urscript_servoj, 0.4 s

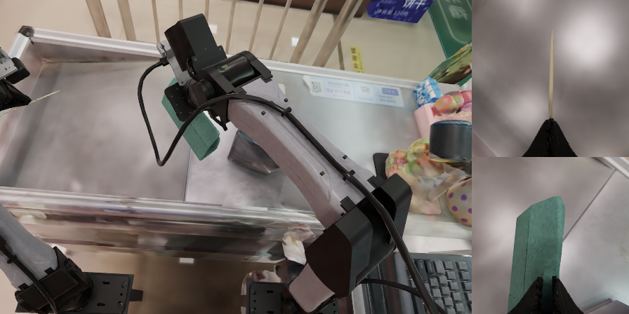R joints 38 103 96 -49 6 -3, 374 44 204, 50 25 -83, 59 -80 12, 9. L joints 39 125 104 -67 35 86, 392 423 90, 38 -43 -82, -75 -66 0, 1. Camera -3 1 708, 44 -11 -89, 4 -99 14
servoj([0.6669, 1.7894, 1.6710, -0.8594, 0.1121, -0.0454]) # right
rq_move(231) # right
servoj([0.6767, 2.1818, 1.8118, -1.1673, 0.6111, 1.5064]) # left
rq_move(251) # left

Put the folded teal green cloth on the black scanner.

servoj([0.4359, 1.6062, 1.5983, -0.9736, -0.2233, -0.4124]) # right
rq_move(255) # right
rq_move(255) # left
